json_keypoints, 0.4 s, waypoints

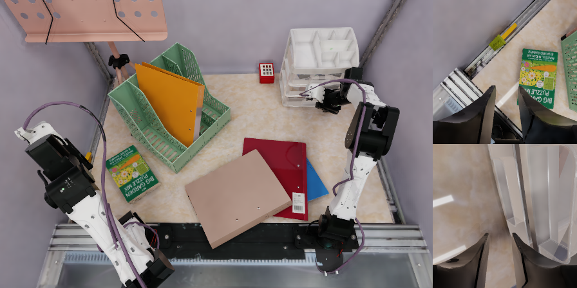R 522 -392 37, 45 35 -82, 89 -24 39, 33. L 139 440 288, 58 57 -58, 70 -71 0, 30. Camera -169 13 937, 50 4 -87, 1 -100 -4
{"right": {"points": [468.4, -434.1, 135.8, 498.9, -385.4, 27.3, 545.8, -397.7, 47.6]}, "left": {"points": [69.6, 371.3, 357.0, 156.7, 422.5, 287.6, 121.5, 457.9, 287.5]}}

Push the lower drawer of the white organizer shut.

{"right": {"points": [456.3, -435.6, 139.8, 487.8, -385.9, 32.0, 534.6, -399.8, 52.2]}, "left": {"points": [69.6, 371.3, 357.0, 156.7, 422.4, 287.6, 121.8, 457.6, 287.4]}}
